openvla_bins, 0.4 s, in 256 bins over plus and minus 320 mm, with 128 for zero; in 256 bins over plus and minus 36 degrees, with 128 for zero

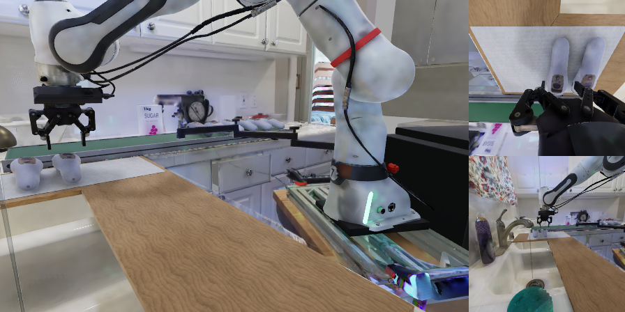R -450 -28 744, -15 89 42, -80 14 -58, 76. Camera 237, 0 -97 -22

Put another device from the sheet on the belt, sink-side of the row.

127 136 130 128 128 128 221
